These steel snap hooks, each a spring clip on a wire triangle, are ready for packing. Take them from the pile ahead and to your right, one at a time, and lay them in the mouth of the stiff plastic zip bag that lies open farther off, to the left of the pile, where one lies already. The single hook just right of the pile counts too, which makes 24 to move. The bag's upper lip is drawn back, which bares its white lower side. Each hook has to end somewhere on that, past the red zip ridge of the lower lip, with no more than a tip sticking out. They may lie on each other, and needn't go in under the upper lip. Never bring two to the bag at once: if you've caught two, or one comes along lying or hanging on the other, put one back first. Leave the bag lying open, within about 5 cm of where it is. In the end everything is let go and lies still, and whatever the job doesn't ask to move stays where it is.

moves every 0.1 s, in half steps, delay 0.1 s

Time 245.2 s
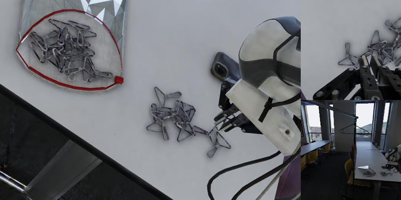C550 R619654342500600500422500563012e580530247

R497498497
R497498497
R497498497
R497498497
R497498497
R481500500500496500490
R467500501500490500490
R441502506503484501490
R420502509503478501490
R433500503502480499490
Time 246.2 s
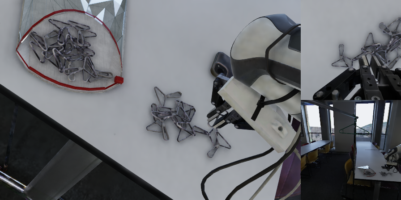C550 R614655344500600501420499560012e579530248

R427498503502478499490
R424496502504474499490
R416496502504472499490
R408496505504470499490
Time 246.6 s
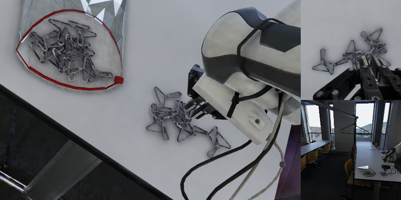C550 R602656347500600502414499551012e576529248

R406496504504470499490
R407496506504470499490
R438496499502476499490
R440498504502476499490
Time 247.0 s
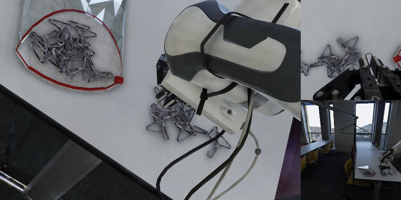C550 R587657349499600504408498540012e572529248

R438498510501474497490
R425500516503472497490
R443500512501478497490
R440504523504476499490
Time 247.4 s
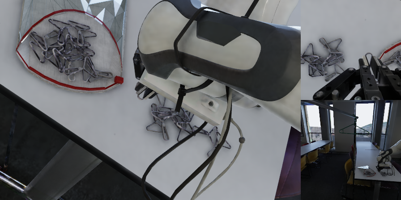C550 R577657351499600505405498530012e569529248

R440508534504474499490
R434512547503472497490
R451514541501478497490
R455526552501480497490
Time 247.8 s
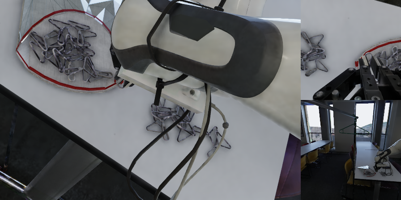C550 R567656354499600508402498519012e566530249

R459538564501478497490
R461542569501478497490
R473558573499484498490
R486568575497490499490
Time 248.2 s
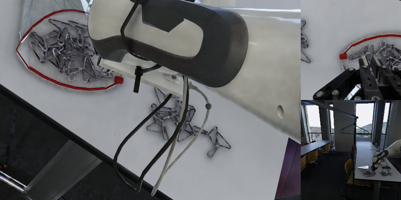C550 R560659361499600510401498511012e564535253

R497564563496492499490
R502554552495494498490
R502540535495494498490
R502528523495494498490
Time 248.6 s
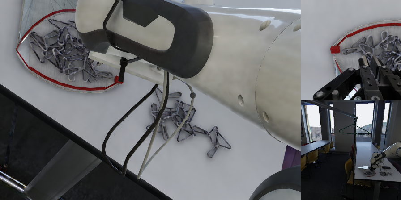C550 R559666369499599510400498510012e564544259

R503518514495494498490
R503514508495494498490
R502510506496494499514
R503508503496494499510
